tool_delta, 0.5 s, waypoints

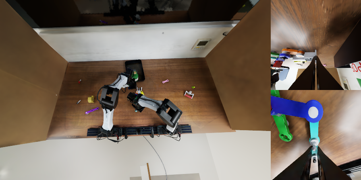R 13 890 166, -2 99 -10, 77 -5 -63, 14. L -1 872 376, 49 87 -1, 2 0 100, 3. Camera 910, -1 93 37, 100 1 0

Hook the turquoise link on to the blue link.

R500500501500500500529 L499499500499499500497
